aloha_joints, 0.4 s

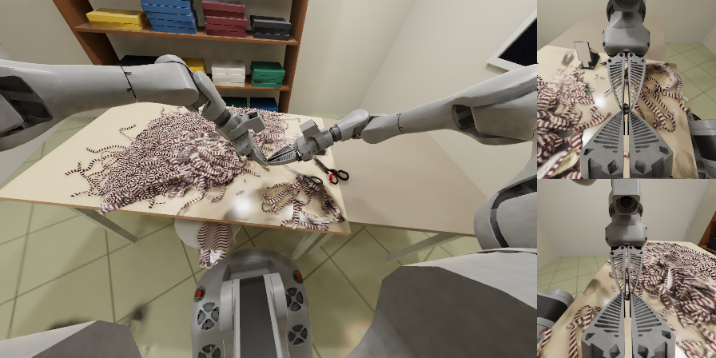R joints 50 -53 -147 -76 78 34 56, 505 -113 125, 1 87 -50, 100 -1 0, 11. L joints -32 37 91 -97 -50 40 -41, 506 -88 117, -1 -58 -81, -100 1 0, 7. Base. Head -10 51. Camera 47 13 592, 61 -16 -78, -15 -98 9
[-0.556, 0.653, 1.593, -1.695, -0.877, 0.695, -0.722, 0.06, 0.864, -0.926, -2.572, -1.318, 1.356, 0.586, 0.981, 0.09, 0.000, 0.000, 0.000, -0.180, 0.898]

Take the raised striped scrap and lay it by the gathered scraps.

[-0.556, 0.653, 1.593, -1.695, -0.877, 0.695, -0.722, 0.03, 0.866, -0.926, -2.572, -1.320, 1.354, 0.585, 0.980, 0.07, 0.000, 0.000, 0.000, -0.180, 0.897]
